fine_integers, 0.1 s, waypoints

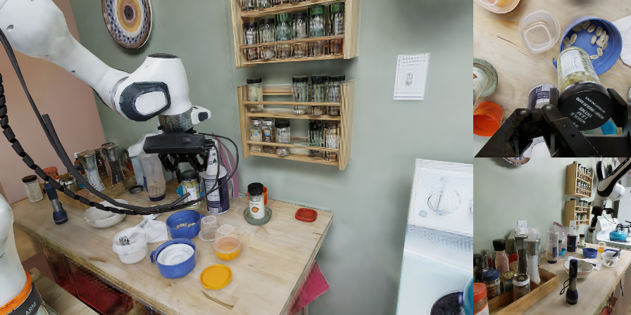R 462 -68 185, 17 11 -98, -44 90 3, 50. Camera -72 -607 516, 77 53 -35, 54 -84 -8
46244,-6753,18516,-6604,28687,1067,4986

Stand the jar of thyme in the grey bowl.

44868,-3244,18558,-6471,28501,665,988
